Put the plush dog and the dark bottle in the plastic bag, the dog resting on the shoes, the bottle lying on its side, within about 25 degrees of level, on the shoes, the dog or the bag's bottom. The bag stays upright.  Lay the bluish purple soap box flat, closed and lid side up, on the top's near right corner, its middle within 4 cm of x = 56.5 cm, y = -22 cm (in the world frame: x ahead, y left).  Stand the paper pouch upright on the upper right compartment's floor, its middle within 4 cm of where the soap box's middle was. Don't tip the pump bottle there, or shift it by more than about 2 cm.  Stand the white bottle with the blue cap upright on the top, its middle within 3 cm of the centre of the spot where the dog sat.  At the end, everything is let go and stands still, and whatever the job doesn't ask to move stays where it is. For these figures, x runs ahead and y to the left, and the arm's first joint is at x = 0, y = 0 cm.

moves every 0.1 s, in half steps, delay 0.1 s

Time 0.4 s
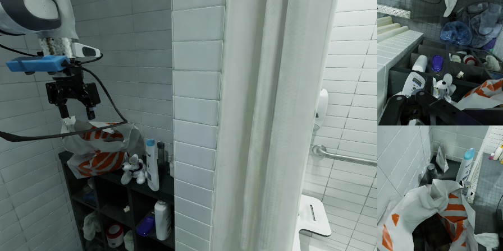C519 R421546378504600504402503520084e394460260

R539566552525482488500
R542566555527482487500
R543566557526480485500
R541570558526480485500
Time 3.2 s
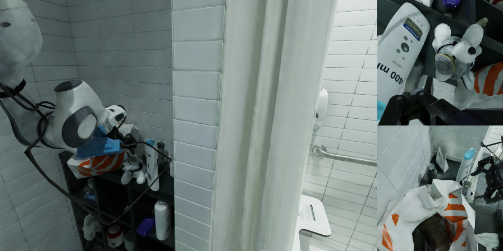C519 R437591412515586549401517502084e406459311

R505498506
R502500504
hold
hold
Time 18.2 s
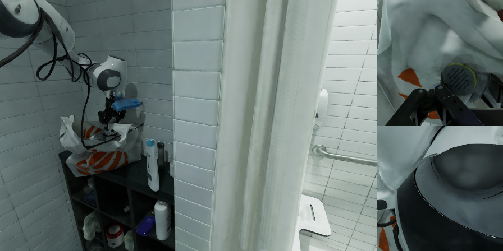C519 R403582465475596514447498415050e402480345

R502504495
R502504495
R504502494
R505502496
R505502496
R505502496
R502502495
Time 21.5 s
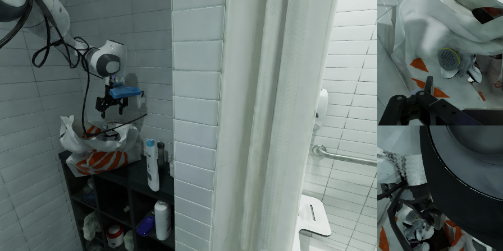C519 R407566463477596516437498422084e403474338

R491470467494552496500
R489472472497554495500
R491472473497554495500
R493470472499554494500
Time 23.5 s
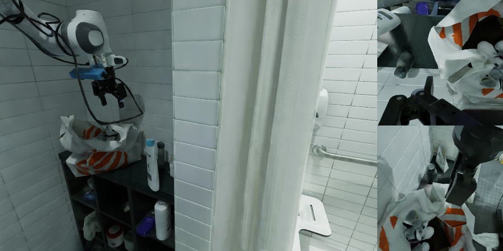C519 R423549436505599516408499539084e402459309

R561492443495534504500
R565492442495536504500
R566492439495538503500
R560492444496536502500
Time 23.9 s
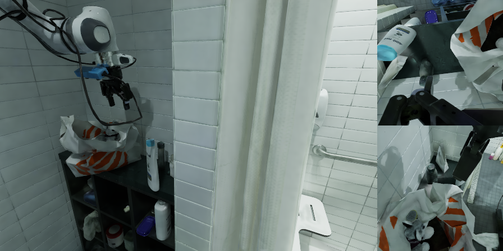C519 R433549428507599513417498555084e404458305

R561492443496536502500
R567494441495538504500
R561494446495534504500
R564506449495532504500
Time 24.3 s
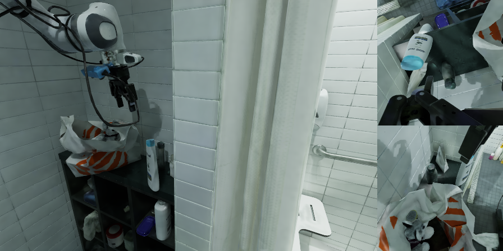C519 R442548420508599510429499570084e406457300

R568520452495532504500
R570530452495532503500
R565548464496522502500
R554556478498514501500
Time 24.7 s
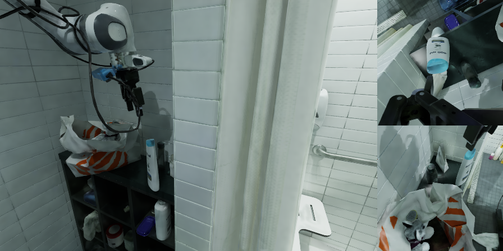C519 R452551412508599507441499580084e407457299

R544558494500508500500
R538556504
R531546509
R528538511
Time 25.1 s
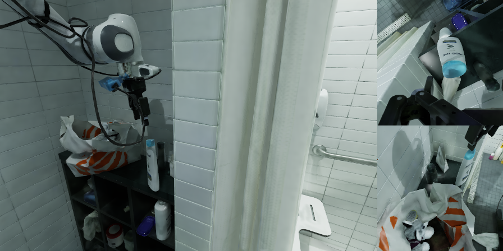C519 R458559409508600505445501583084e408457300

R524532513
R522526514
R520524513
R520522513
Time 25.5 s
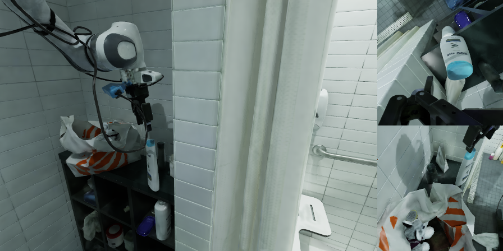C519 R460563408510599504446502584084e408457303

R518522514
R518524514504498505500
R516518514504498505500
R513514514504498505500
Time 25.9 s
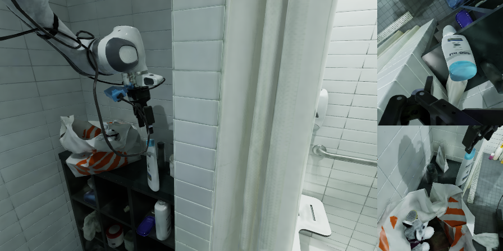C519 R462565408510599504446502584084e408458304

R511508514
R510506515
R509504514
R509504514
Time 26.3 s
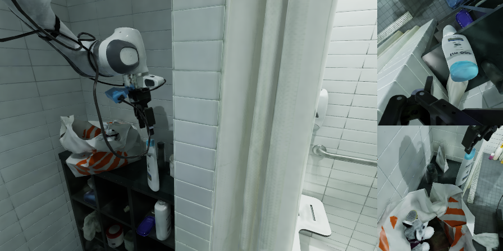C519 R462566408509599505446501584084e408458305

R508504512
R507504510
R503500510
R500498509
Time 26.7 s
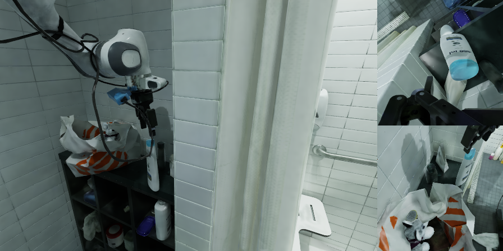C519 R463567409508600506445499584084e408458305

R499496507
R498496505
hold
hold
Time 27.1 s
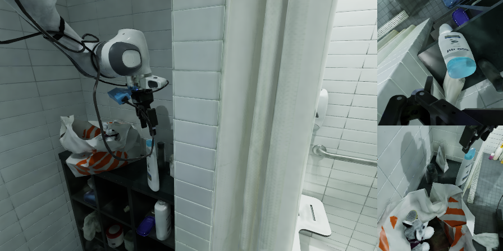C519 R463567410508599507445499583084e408458306

hold
R498500496
R498500496
R498500496
R498500496
R498500496
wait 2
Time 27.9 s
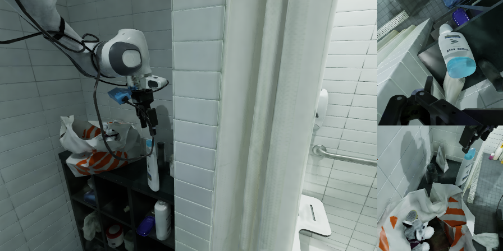C519 R463567410508599506445499583084e408458307

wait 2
R500520500500500500490
R503542501500498500490
R504560500500498500492
R506568504
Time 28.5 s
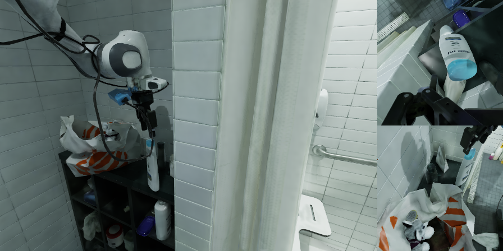C519 R463569410507600505445499584073e408459308

R508566503
R508552503503496496500
R507542501505496497500
R507534501505496497500
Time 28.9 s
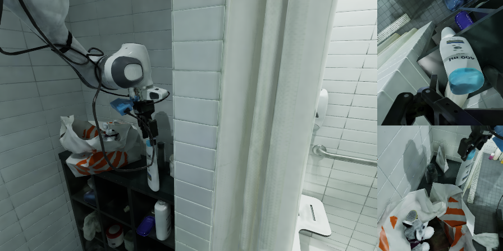C519 R463577410507600504445501584074e408460313

R504530500505496497500
R505528497504496498500
R504528498504496500500
R504528498504496500500
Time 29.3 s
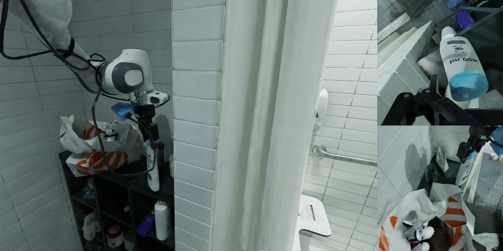C519 R464581411508600504445501583074e408461315

R505526497506496499500
R505520497505496497500
R505514497505496497500
R505510497
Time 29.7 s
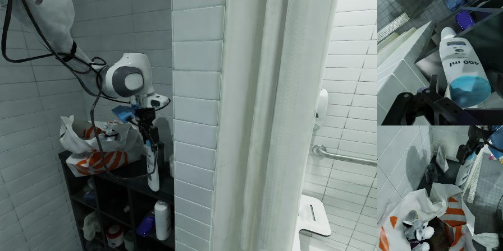C519 R464583411507600504444501583074e408462317

R503508496
R503508496
R502506495
R500504496
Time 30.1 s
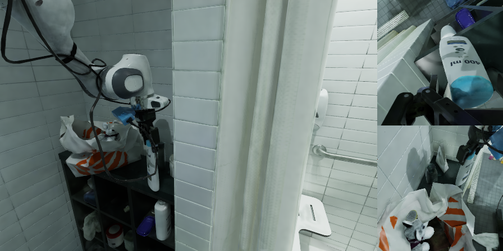C519 R464584411508600505444500583074e408462317

hold
R496496500
R496494500
R496494500
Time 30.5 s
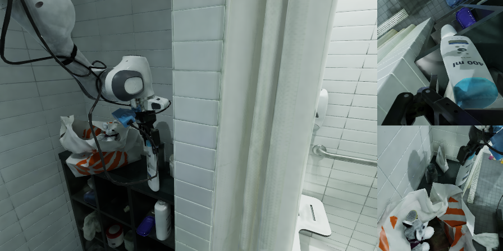C519 R465585410509599506443500582074e408462317

R497494499
R497496499
hold
hold
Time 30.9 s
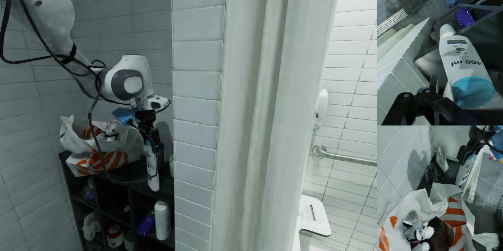C519 R464584411508599507443499582074e408462317

hold
hold
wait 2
R500500500498502501460
R500500500498502501460
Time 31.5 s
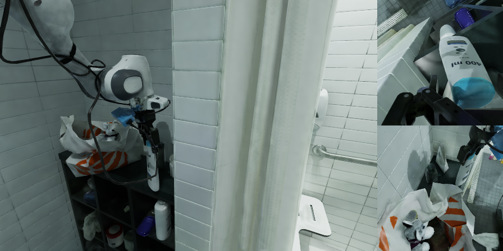C519 R464584410508599507443499582072e408462316

R500500500498502501460
R500500500498502501460
R500500500498502501460
R500500500498500501460
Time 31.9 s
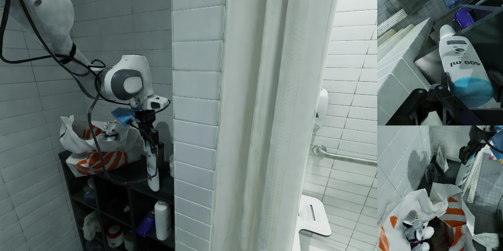C519 R464584410508599507443499582050e408462316

R500500500498500501460
R500500500498500501460
hold
hold
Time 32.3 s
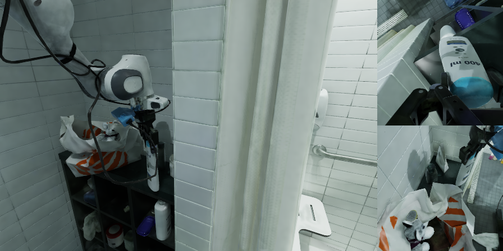C519 R464584410508599506443499582050e408462316

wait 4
R504500503
R504500503
R500480504502504499490
R499460507
R486450516502516499490
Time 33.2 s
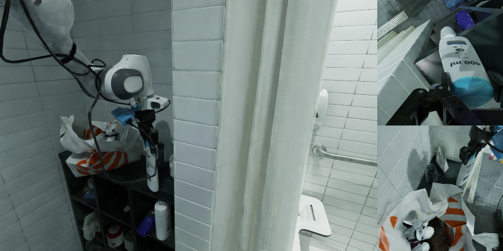C519 R464584410507600505443500582050e408462316

R474444524502528499490
R462452527503536496490
R456462528502538495490
R456474528499540494490
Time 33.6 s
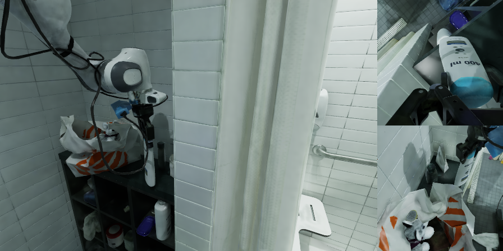C519 R460579413506600505455498589050e408461316

R458478527499540494490
R463482529499542494490
R467486534499542494490
R469490537498542492490
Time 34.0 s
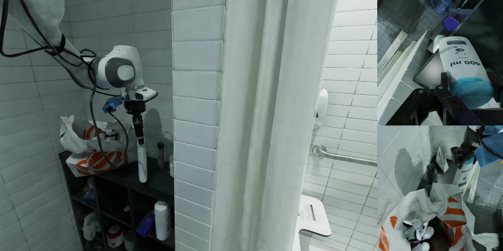C519 R452577417506600503475499597050e406461316

R471494541498542492490
R473498544500542491490
R473500544500542491490
R473502544498542492490
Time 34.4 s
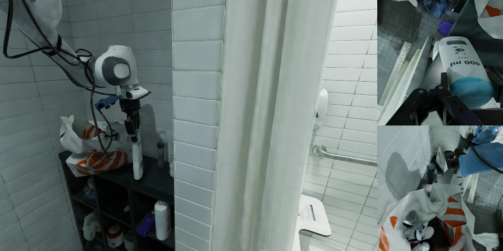C519 R446577422507600501496499600050e404463319

R473502544498540492490
R482500536499530494490
R490506529499520494490
R496512520500514496490
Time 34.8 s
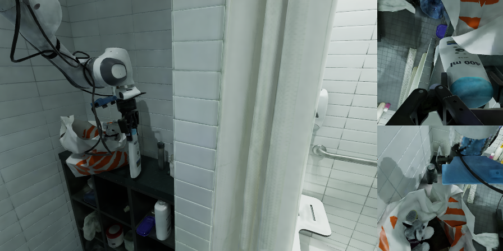C519 R442579427508600499513500599050e402465324

R499514516502510495490
R498514514503508496490
R496510515503506496490
R497510517505504497490
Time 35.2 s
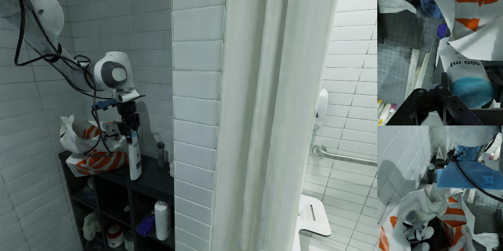C519 R442582427509600497517502598050e401466326

R497510517505504497490
R500512518505504497490
R500506518507502496490
R500502518507502496490
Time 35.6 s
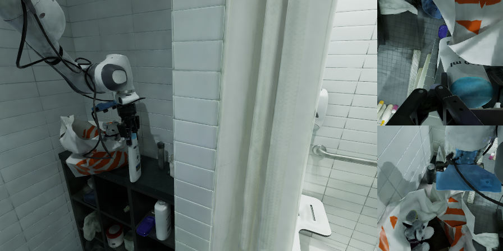C519 R441584427508600496518502598050e401467328

R501504515507502496490
R501502515505502497490
R501502515505502497490
R501502515505502497490
R500502513505502496490
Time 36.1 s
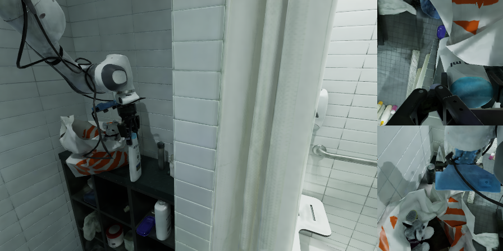C519 R441584428509600497519501598050e401467328

R500502509
R500502504
hold
R504502498
